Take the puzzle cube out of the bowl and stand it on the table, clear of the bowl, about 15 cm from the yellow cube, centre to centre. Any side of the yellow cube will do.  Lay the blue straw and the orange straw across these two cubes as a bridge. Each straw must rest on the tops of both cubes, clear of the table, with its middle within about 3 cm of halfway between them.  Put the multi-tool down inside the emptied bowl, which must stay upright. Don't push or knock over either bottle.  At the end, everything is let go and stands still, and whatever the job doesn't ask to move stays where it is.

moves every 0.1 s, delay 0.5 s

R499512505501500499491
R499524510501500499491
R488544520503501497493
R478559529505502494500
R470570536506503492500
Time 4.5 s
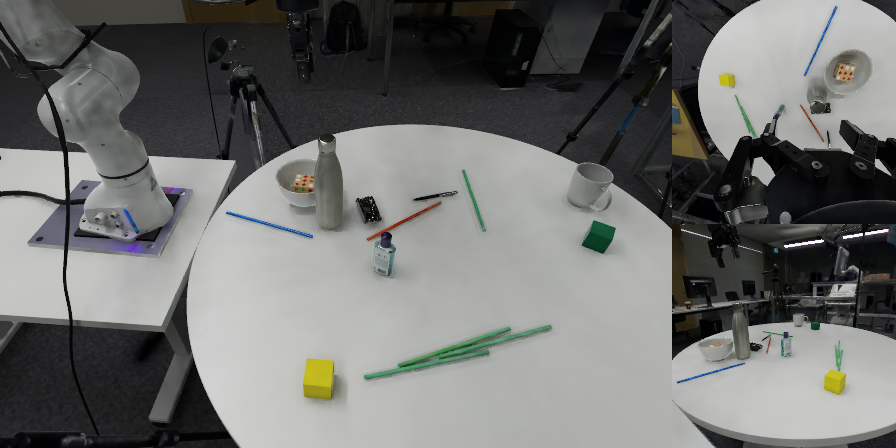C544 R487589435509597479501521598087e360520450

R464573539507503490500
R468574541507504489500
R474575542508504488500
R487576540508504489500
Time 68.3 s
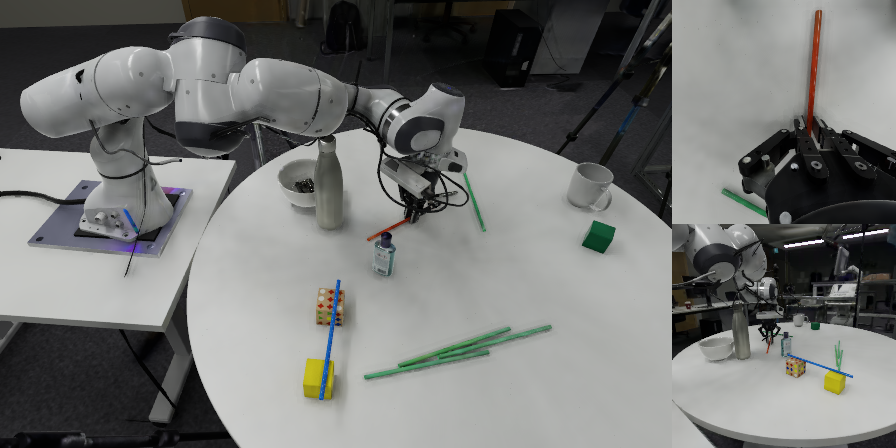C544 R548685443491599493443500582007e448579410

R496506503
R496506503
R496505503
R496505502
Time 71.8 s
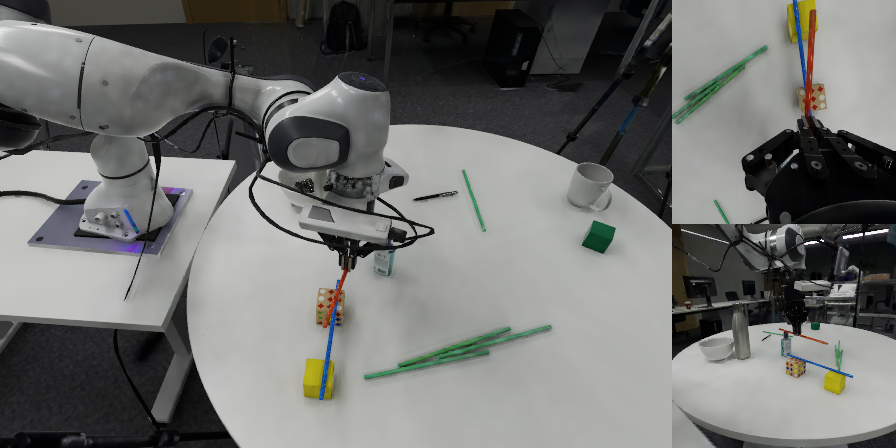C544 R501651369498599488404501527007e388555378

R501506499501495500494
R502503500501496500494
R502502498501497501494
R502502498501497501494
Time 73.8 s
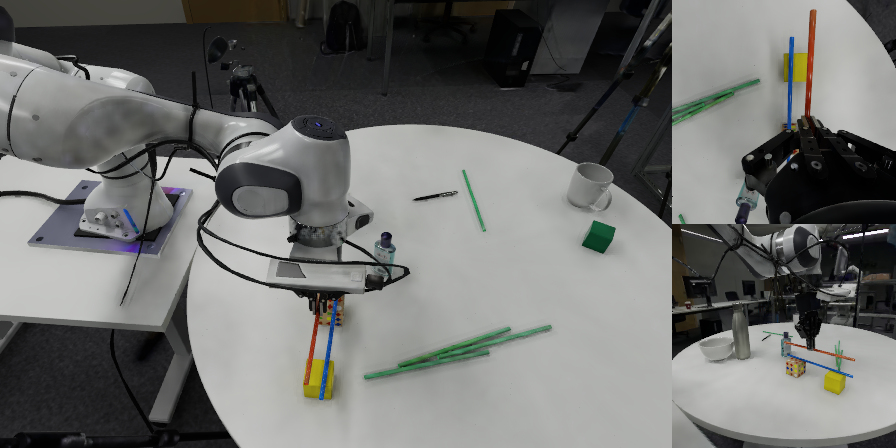C544 R492657354499599489401500512007e379558376

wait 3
R501507500
R503516500501501500494
R502525502
R502532504
R503532504
R503529502
R503523501499502497494
R503519500498502497494
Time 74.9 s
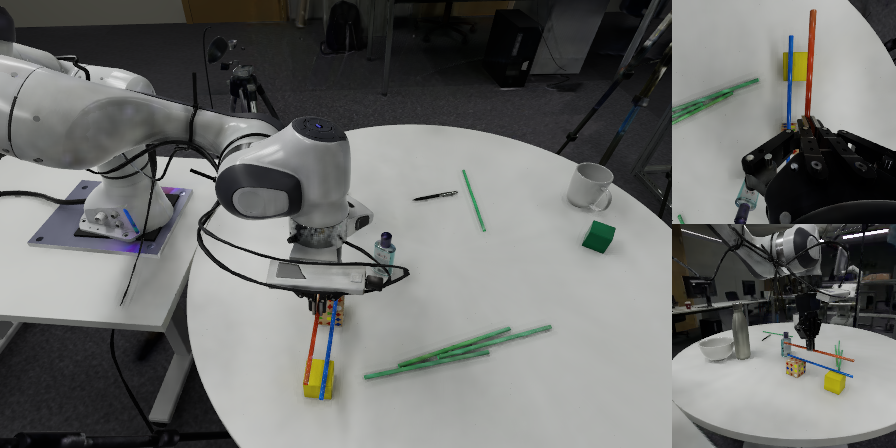C544 R491659355498599489401499512007e379559375

R503516500498503497494
R503514500498502498494
R503512500497502498494
R504511500497502498494
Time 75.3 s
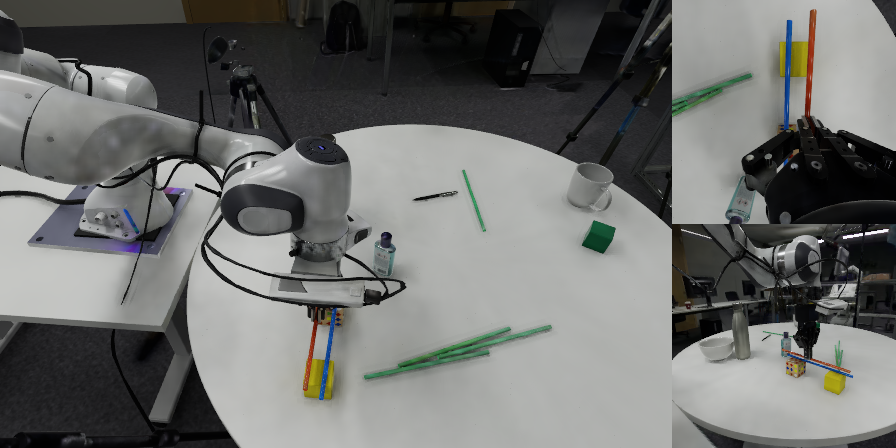C544 R490666356497600492401498512007e380561374

R504509499497502498494
R504508499497502497494
R504507499497502497494
R504506499497502497494
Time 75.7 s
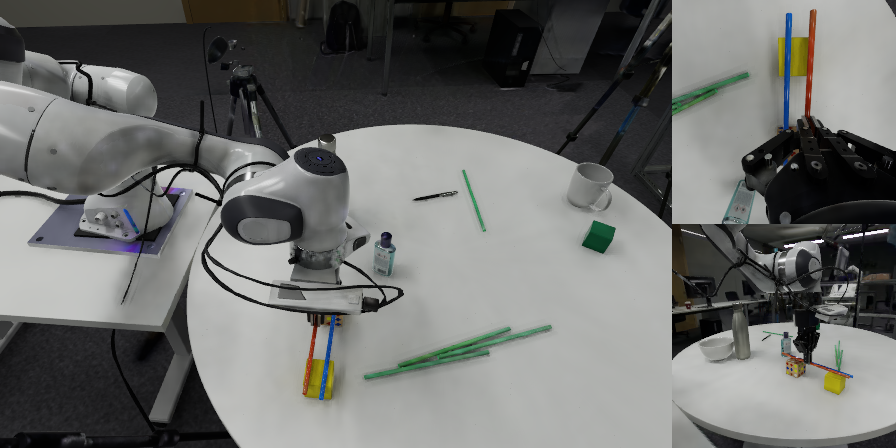C544 R490669356497600493401498512007e381563373

R503506499497502498494
R503506499497503498494
R502506500498502498494
R501504501
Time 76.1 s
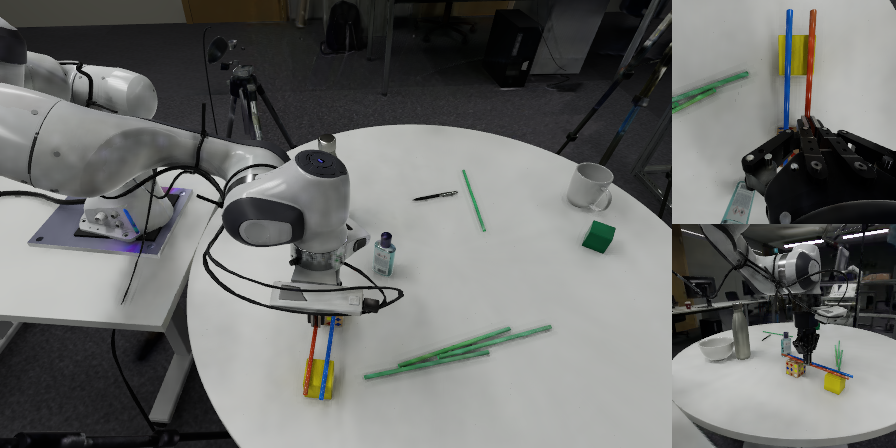C544 R490670356497600493401498512007e381563373

R500502501
hold
hold
R499499499
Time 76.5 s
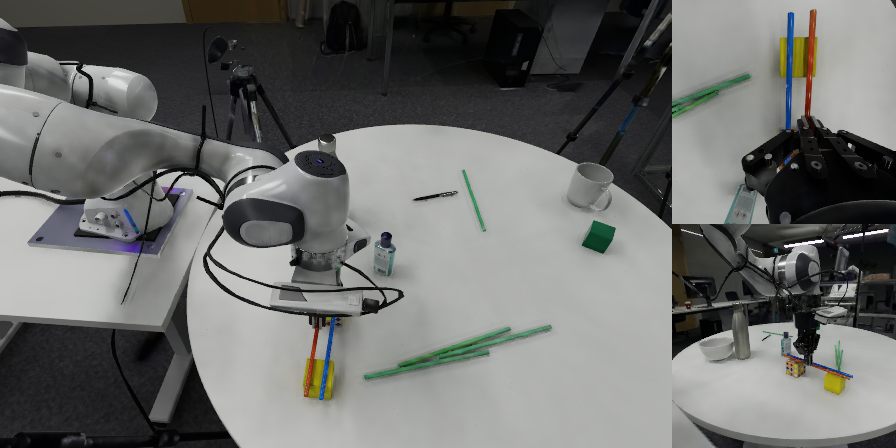C544 R491670356498600491401499513007e381564373

R499499499
R499499499
R499499499
R499499499
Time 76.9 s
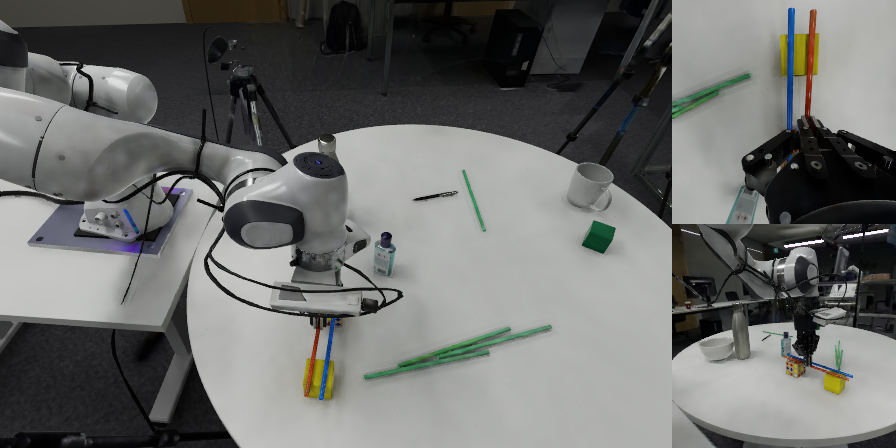C544 R491672356499600490401501514007e381564372

R499499499
R499499499
hold
hold
hold
hold
R500499500500500500514
R500499500500500500509
R500499500500500500508
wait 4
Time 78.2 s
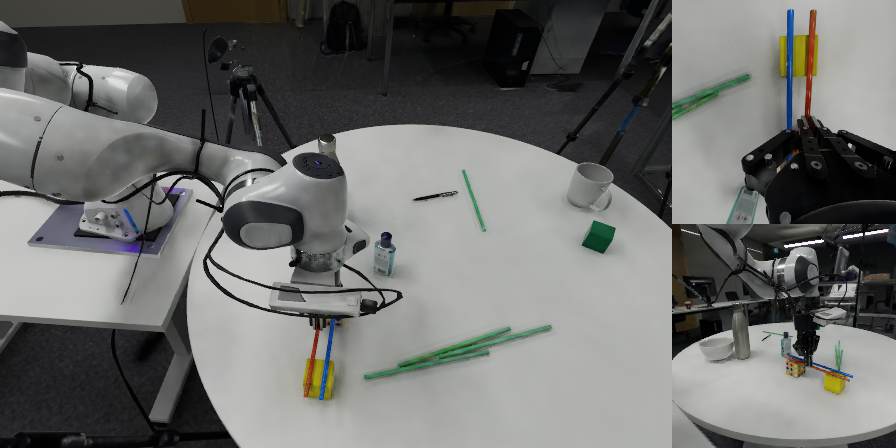C544 R491672356499600490401501514016e381564372

hold
hold
hold
hold
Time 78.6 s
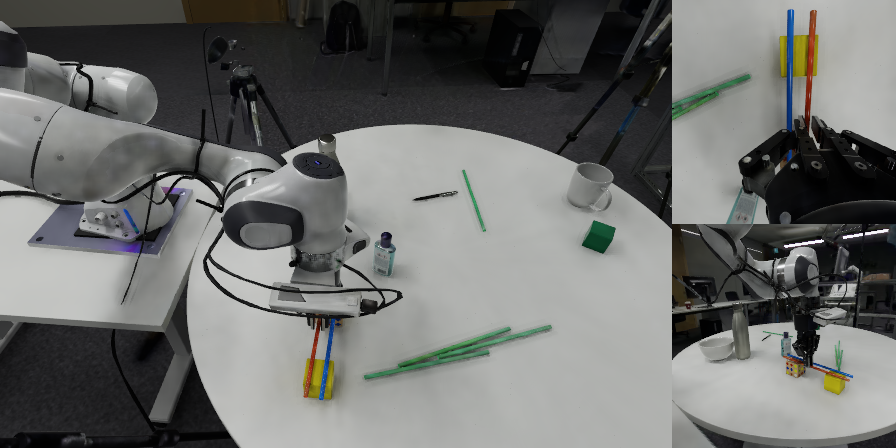C544 R491671356499600490401501514015e381564372

R498492503
R496485505
R495470507500500501540
R493458509500500501540
R491444510501500503540
R490436510500500504540
R493442507500499504540
R496452504500498504540
R495473503501498504534
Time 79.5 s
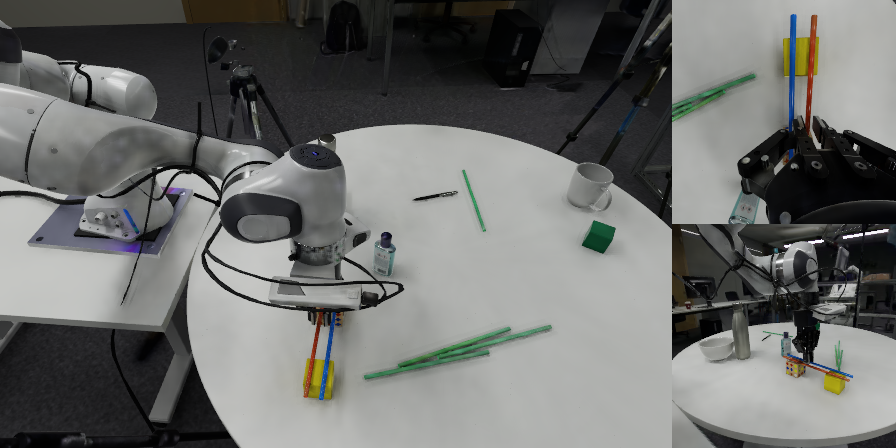C544 R492667357502599490401503514023e379562373

R495488501502499504525
R495497501503499504516
R495500501503499504507
R496500501503499503500
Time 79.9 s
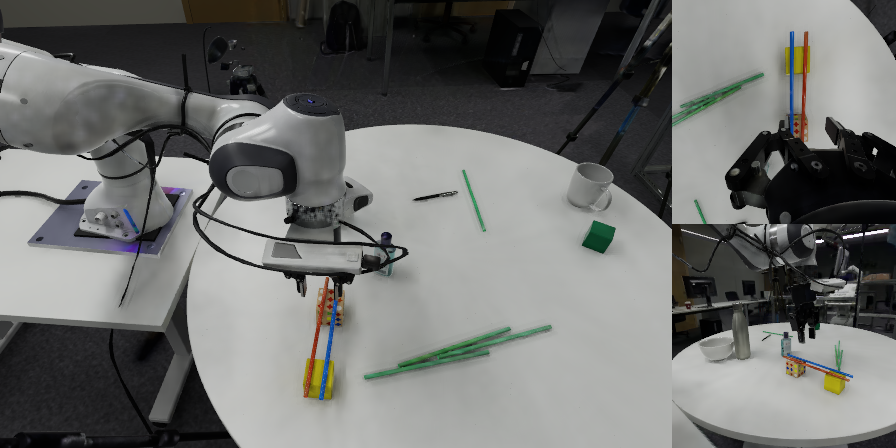C544 R493647358503599488401504515063e376555377

R497500501503499503500
R498500501503499502500
hold
R502500501
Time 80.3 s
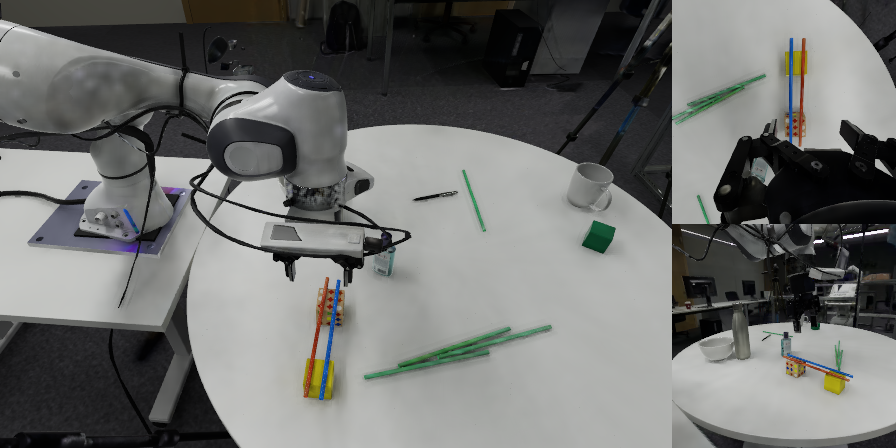C544 R492644358502599487401503515087e376552379

R503501501
R503501502
R503502502
R502502501
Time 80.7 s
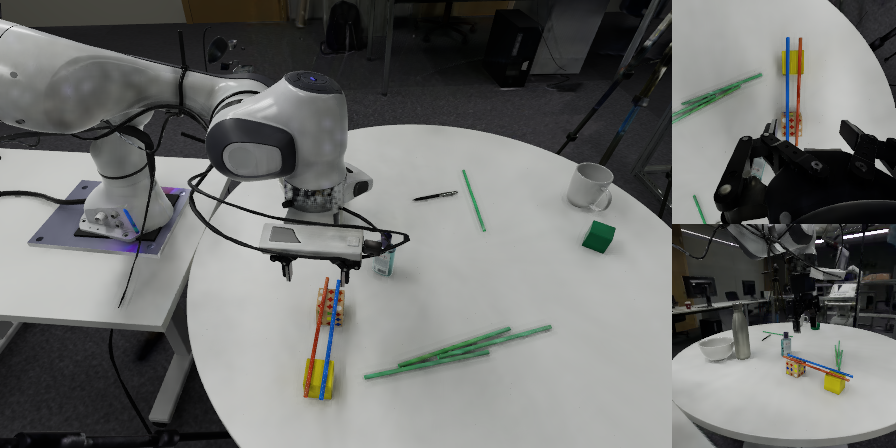C544 R491644358499599489401501514087e376552379

R501502500
hold
hold
hold
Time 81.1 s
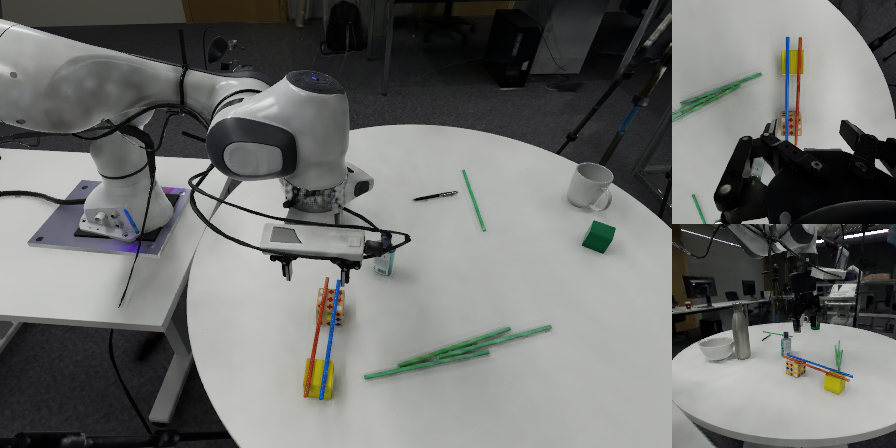C544 R491643359499599490401500513087e376552379

hold
hold
hold
hold
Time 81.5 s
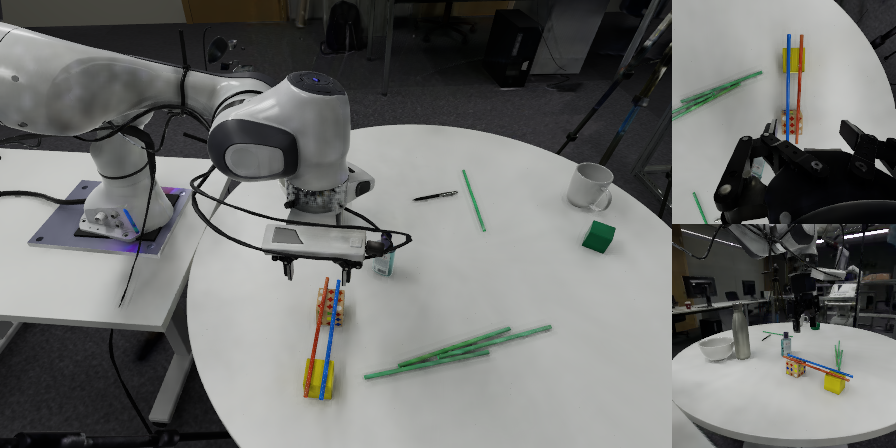C544 R492644359499600491401501513087e376553379

hold
hold
hold
hold
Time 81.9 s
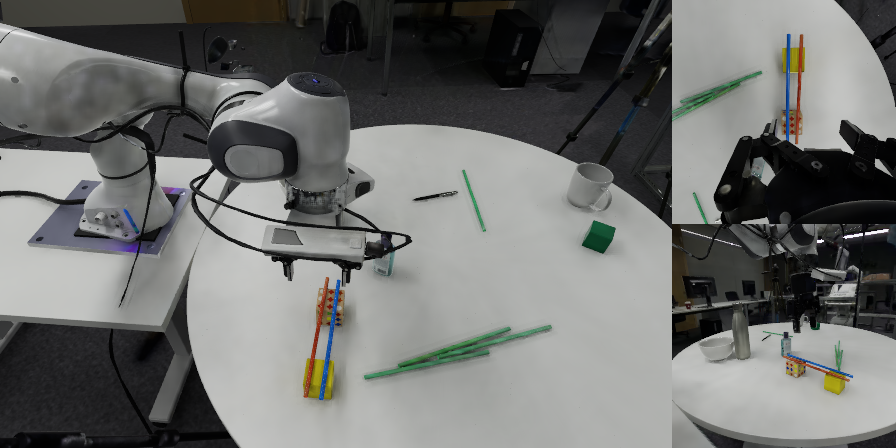C544 R491644359499600491401501513087e376553379

hold
hold
hold
hold
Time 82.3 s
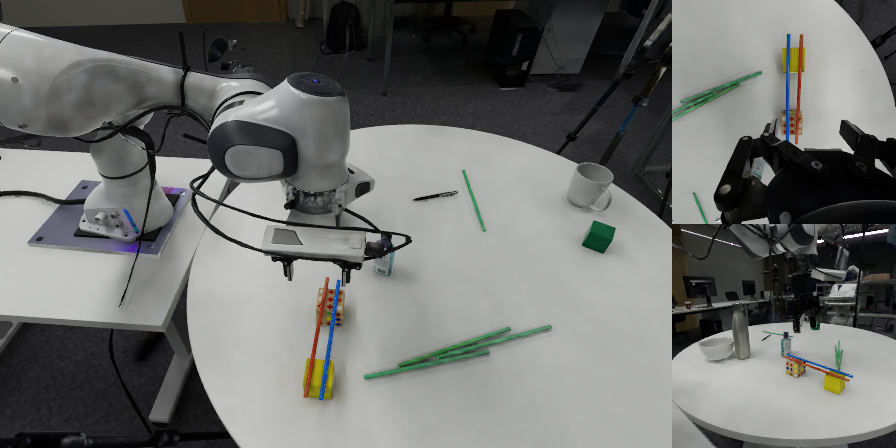C544 R491644359499600491401501513087e376553379

hold
hold
hold
hold
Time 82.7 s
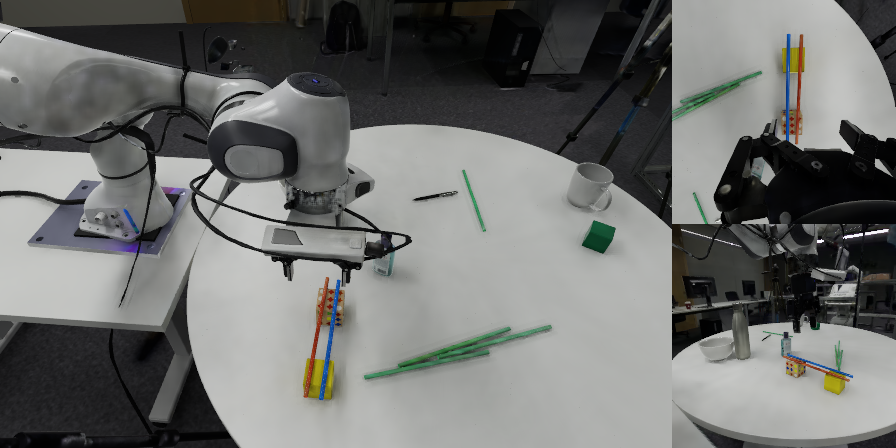C544 R491644359499600491401501513087e376553379

done
